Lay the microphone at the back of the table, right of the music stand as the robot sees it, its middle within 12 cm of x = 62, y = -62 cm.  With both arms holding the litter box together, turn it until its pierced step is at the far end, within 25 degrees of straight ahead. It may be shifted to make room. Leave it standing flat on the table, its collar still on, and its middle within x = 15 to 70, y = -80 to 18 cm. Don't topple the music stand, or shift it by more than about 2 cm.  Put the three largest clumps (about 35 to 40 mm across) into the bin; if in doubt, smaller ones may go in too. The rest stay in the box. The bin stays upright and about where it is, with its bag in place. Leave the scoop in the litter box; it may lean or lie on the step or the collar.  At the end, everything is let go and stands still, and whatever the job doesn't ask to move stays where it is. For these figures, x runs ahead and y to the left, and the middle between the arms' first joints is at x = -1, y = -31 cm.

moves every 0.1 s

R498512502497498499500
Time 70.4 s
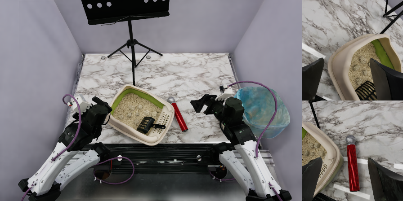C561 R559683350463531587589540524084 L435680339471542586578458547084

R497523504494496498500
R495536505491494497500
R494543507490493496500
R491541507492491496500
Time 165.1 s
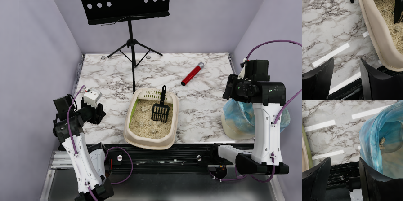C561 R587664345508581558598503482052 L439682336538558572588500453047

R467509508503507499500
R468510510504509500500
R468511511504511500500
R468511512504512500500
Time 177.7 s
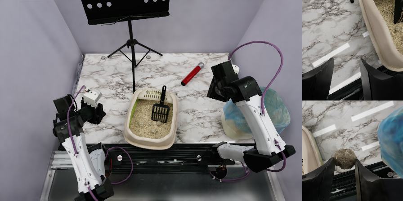C561 R576670350518580557595501468036 L439682336538558572588500453047

R539478486501490500500
R537476487502490500500
R536477487503491500500
R534478486503492500500
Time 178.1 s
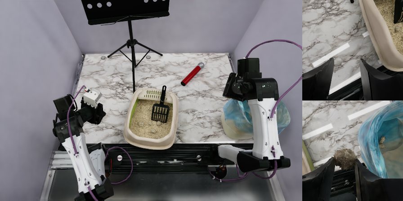C561 R592666348519581555594501467036 L439682336538558572588500453047

R533481486503495500500
R533483486503498500500
R533487488502502500500
R533491490501505501500
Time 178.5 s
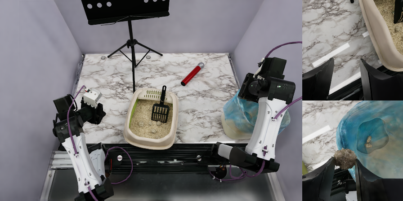C561 R606663345523582553591500460036 L439682336538558572588500453047

R533494490501508501500
R534494490502511500500
R534496490503513500500
R535496491503514499500
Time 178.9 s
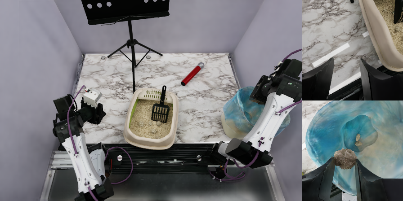C561 R620665341530584545583500445036 L439682336538558572588500453047

R532504494503513499500
R529511496502512499500
R518522499502507499500
R510533500500504501500
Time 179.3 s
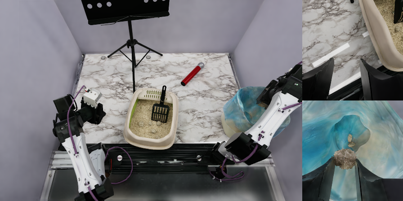C561 R629672338533587537575500434036 L439682336538558572588500453047

R503538502500501501500
R499535502502500500500
R497532502503500498500
R497530503504499498500
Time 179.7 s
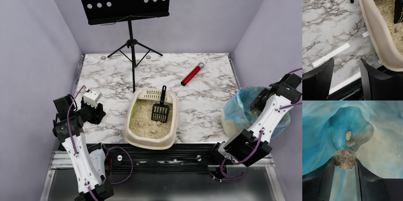C561 R628688336527591531574500433036 L439682336538558572588500453047

R498531503503499498500
R498533504503499498500
R497535503502499499500
R496535503502499499500
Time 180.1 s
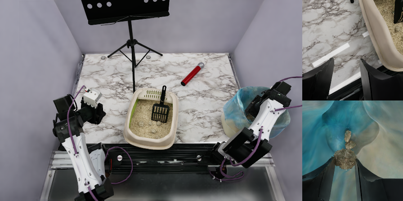C561 R627702334523594526574500433036 L439682336538558572588500453047

R496533502502499499500
R496533502502499499500
R497521504503499498500
R497518504503499498500
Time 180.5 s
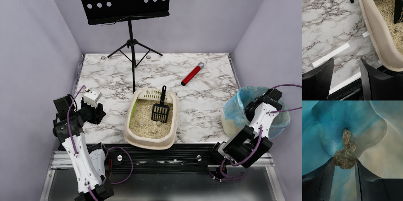C561 R625713333520595523574500433036 L439682336538558572588500453047

R498516504503499498500
R496519503
R495516502502499499500
R496512503502499499500
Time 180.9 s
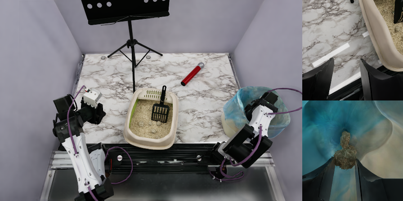C561 R624719332519596522574500433036 L439682336538558572588500453047

R497509504
R497509504502499499500
R496509503
R496507503501499500500
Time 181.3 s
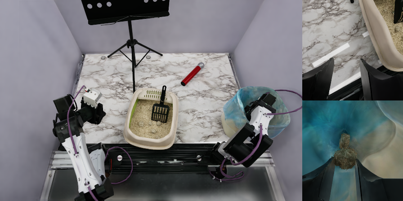C561 R624723331519596521574501433036 L439682336538558572588500453047

R496507503
R495507503
R495505502
R496502503
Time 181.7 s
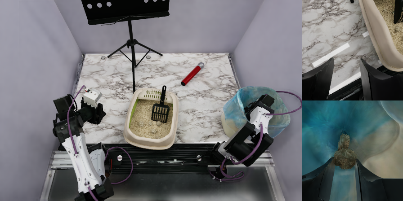C561 R624725331518596520574501433036 L439682336538558572588500453047

R497499504
R497498504502499499517
R496499504502499499517
R496498503502499499514
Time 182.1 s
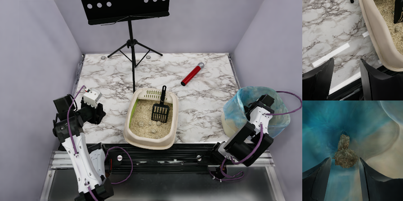C561 R624726331518596521574501433052 L439682336538558572588500453047

R497498503
R497498502
R498497502
R499498502
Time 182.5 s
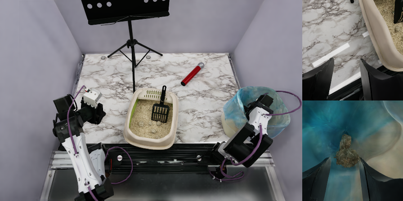C561 R623725331519596522575501434052 L439682336538558572588500453047

hold
hold
hold
hold
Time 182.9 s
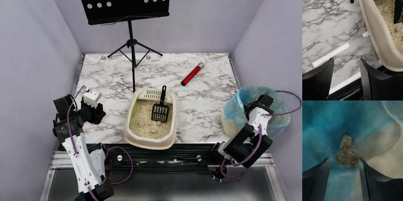C561 R623725332519595523575501433052 L439682336538558572588500453047

R502487502501500499500
R504474505503500498500
R508453509505500495500
R512435513508500493500
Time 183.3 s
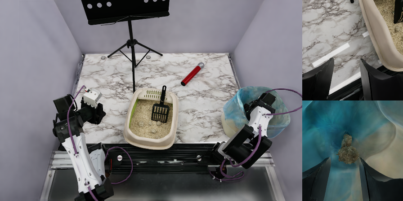C561 R625719334522594526574501433052 L439682336538558572588500453047

R511425512508500493500
R507425507507500494500
R502428501505500496500
R499429497504500497500
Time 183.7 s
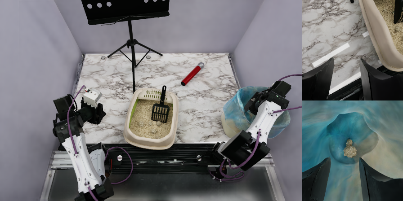C561 R629696339531588536575501434052 L439682336538558572588500453047

R498429496503500497505
R498429496503500497505
R499435496502500498506
R499440496501500499500
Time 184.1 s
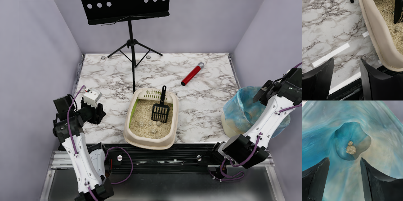C561 R631672340538582543575500434058 L439682336538558572588500453047

R499453495500500500500
R498463495499500500500
R497482493
R497494493497500502500
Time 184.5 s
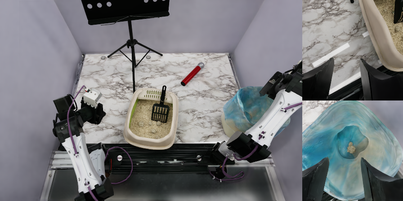C561 R631660340539580545575500434059 L439682336538558572588500453047

R498500495497500502500
R500500497
R501499498
R502498499
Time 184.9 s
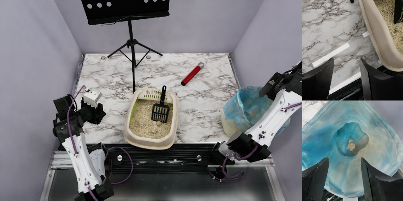C561 R630661340538582543575500434059 L439682336538558572588500453047

R502498499
R502498499
R502499499
R501499499
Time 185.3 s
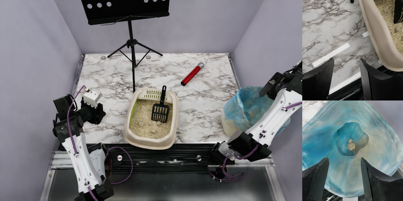C561 R630660339538582543575500434059 L439682336538558572588500453047

hold
hold
hold
hold
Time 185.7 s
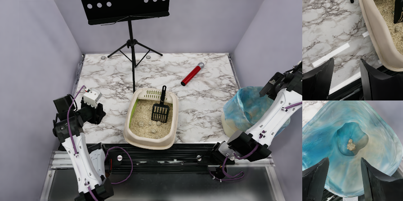C561 R630660339538582543575500433059 L439682336538558572588500453047

hold
hold
hold
hold
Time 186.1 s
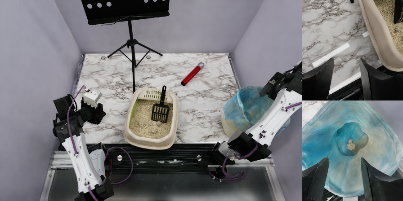C561 R630660339538582543575500433059 L439682336538558572588500453047

hold
hold
hold
hold
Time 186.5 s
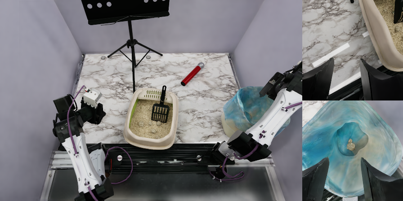C561 R630660339538582543575500434059 L439682336538558572588500453047

hold
hold
hold
hold
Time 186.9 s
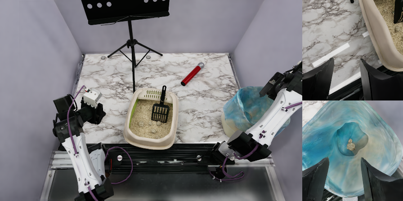C561 R630660339538582543575500434059 L439682336538558572588500453047

done
